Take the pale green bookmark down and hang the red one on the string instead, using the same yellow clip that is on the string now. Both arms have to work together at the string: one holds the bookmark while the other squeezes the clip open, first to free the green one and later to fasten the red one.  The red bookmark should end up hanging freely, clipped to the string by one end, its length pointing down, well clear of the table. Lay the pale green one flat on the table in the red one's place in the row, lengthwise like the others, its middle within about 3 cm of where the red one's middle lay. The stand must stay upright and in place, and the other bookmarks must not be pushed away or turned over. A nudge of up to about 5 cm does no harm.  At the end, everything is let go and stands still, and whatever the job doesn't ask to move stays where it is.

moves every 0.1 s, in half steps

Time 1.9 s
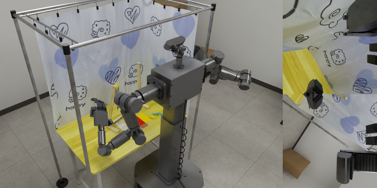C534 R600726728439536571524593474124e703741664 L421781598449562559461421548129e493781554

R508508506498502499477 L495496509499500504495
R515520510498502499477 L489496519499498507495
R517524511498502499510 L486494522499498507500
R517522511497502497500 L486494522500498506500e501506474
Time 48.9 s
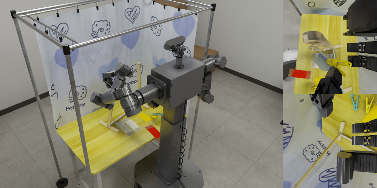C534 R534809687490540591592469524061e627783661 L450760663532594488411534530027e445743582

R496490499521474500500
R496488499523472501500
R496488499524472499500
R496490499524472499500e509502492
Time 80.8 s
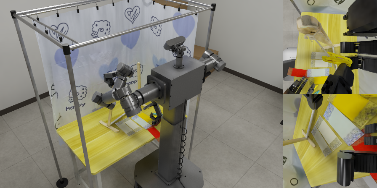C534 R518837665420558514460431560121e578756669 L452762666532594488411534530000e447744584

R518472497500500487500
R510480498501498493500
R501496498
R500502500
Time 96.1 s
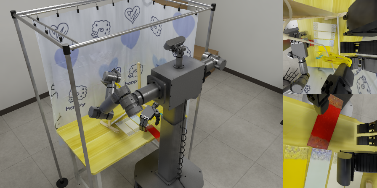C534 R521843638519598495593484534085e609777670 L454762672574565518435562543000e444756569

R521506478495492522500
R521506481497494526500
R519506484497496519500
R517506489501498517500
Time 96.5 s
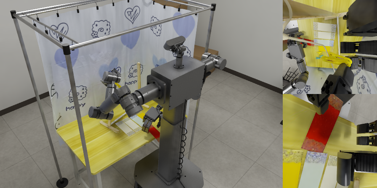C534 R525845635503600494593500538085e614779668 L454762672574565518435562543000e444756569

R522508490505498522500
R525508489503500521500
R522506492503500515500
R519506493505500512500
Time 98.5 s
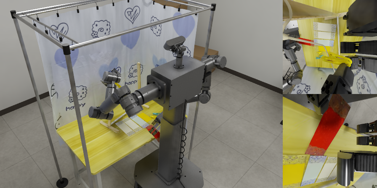C534 R537849630473596506589523540085e631783658 L454762672574565518435562543000e444756569

R506502500
R504500498500500503500
R504500498
R506502500502500501500
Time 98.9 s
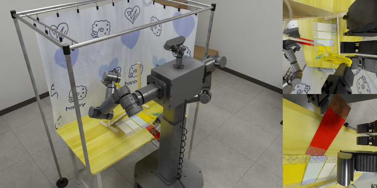C534 R538849630471595507588524540085e632783658 L454762672574565518435562543000e444756569

R506502500503500503500
R504502498
R504502498502500501500
hold
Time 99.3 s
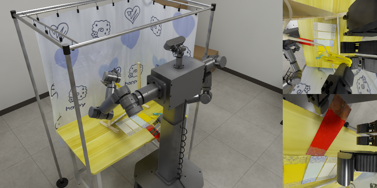C534 R538849630470595508588524541085e633783657 L454762672574565518435562543000e444756569

hold
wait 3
R503508500
R503516500
R501516498
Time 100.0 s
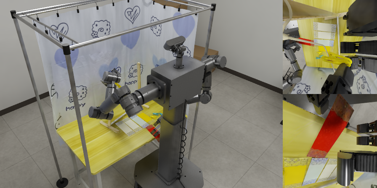C534 R539852630470595509588524541085e633783658 L454762672574565518435562543000e444756569

R501514498
R501512498
R501512498
R500510500
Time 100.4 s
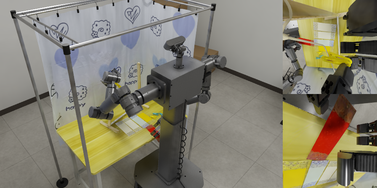C534 R540854630470595509588524541085e631782658 L454762672574565518435562543000e444756569

R501508498
R501508498
R501508498
R500506500
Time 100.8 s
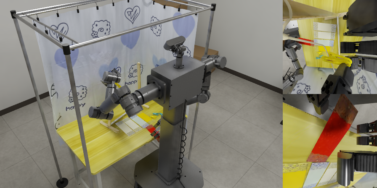C534 R540856630470595509588524541085e629782659 L454762672574565518435562543000e444756569

R500506500499498502500
R500506500
R500506500
R498504499
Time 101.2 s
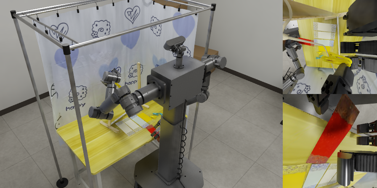C534 R540857630469595508588525542085e628782660 L454762672574565518435562543000e444756569

R501504498
R500504500
R500504500
R500504500
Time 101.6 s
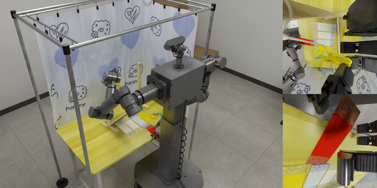C534 R540858630469595508588525542085e627782661 L454762672574565518435562543000e444756569

R501504498
R500504500
R500504500
R500504500
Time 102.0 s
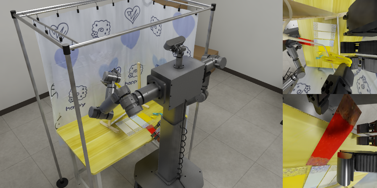C534 R540859630469595508588525541085e626782661 L454762672574565518435562543000e444756569

R501504498
hold
hold
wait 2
R500502500
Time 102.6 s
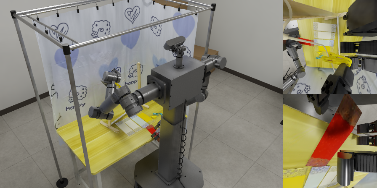C534 R540860629469595508588525541085e625782662 L454762672574565518435562543000e444756569

R500504500
R497506500
R500506500
R500504500
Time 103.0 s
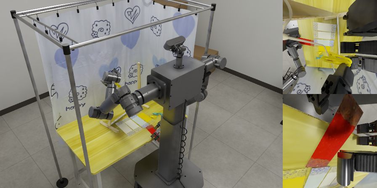C534 R540861629469595508588525541085e624782662 L454762672574565518435562543000e444756569

hold
R500504500502502501500
R500506500
R500506500
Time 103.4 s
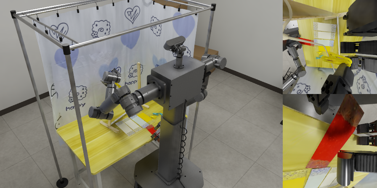C534 R540862629469595509588525541085e623781662 L454762672574565518435562543000e444756569

R500506500
R500504500
R500504500
R500500500
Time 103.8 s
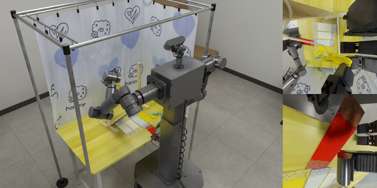C534 R540862629468594509588526541085e622781663 L454762672574565518435562543000e444756569

R500500500
hold
hold
hold
